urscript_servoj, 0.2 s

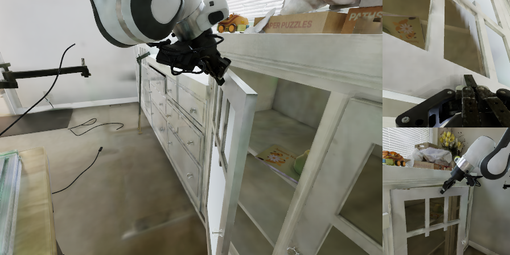R joints 18 8 -19 -146 -11 194 11, 601 22 256, 63 2 -78, -3 100 0, 1. Camera 198 -372 377, 54 71 -45, 80 -59 2
servoj([0.3222, 0.1325, -0.3289, -2.5552, -0.1904, 3.3907, 0.1833])
rq_move(253)

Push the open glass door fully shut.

servoj([0.3348, 0.2454, -0.3570, -2.4685, -0.1177, 3.4721, 0.1845])
rq_move(252)
